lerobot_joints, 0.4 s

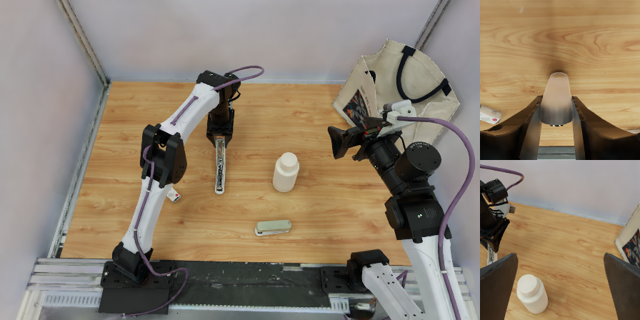R joints 9 38 52 -13 -12 3, 270 -227 376, 93 36 -1, 36 -93 -5, 92. L joints -27 141 136 -81 -2 -25, 405 92 90, 6 0 -100, -2 -100 0, 29. Camera -174 10 970, 50 2 -86, 2 -100 -1
{"right_j1.pos": 9.1, "right_j2.pos": 38.5, "right_j3.pos": 52.4, "right_j4.pos": -13.4, "right_j5.pos": -11.8, "right_j6.pos": 3.0, "right_grip.pos": 100, "left_j1.pos": -26.7, "left_j2.pos": 141.1, "left_j3.pos": 136.1, "left_j4.pos": -81.1, "left_j5.pos": -1.8, "left_j6.pos": -24.9, "left_grip.pos": 31}

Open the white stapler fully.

{"right_j1.pos": 9.1, "right_j2.pos": 38.5, "right_j3.pos": 52.4, "right_j4.pos": -13.4, "right_j5.pos": -11.8, "right_j6.pos": 3.0, "right_grip.pos": 100, "left_j1.pos": -26.7, "left_j2.pos": 141.1, "left_j3.pos": 136.1, "left_j4.pos": -81.1, "left_j5.pos": -1.8, "left_j6.pos": -24.9, "left_grip.pos": 70}
